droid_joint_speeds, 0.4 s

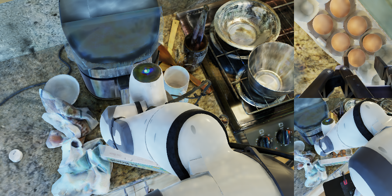R joints 22 1 -8 -151 4 146 -22, 387 111 77, -11 3 -99, -53 84 8, 46. Camera 57 113 1070, 42 -1 -91, -3 -100 0

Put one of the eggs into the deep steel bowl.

[0.00, 0.08, 0.00, -0.01, 0.03, 0.08, -0.03, 0.46]
